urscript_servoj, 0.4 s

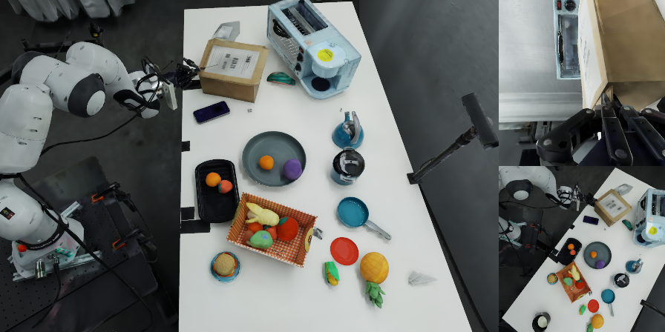R joints 25 54 13 -96 -143 115 62, 718 370 105, 99 0 -11, -11 -3 -99, 7. Camera 364 -575 1122, 26 39 -89, 84 -54 1
servoj([0.4365, 0.9490, 0.2270, -1.6760, -2.4899, 2.0014, 1.0902])
rq_move(235)

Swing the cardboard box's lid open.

servoj([0.4258, 0.7805, 0.2241, -1.8468, -2.4793, 2.0739, 1.0313])
rq_move(255)
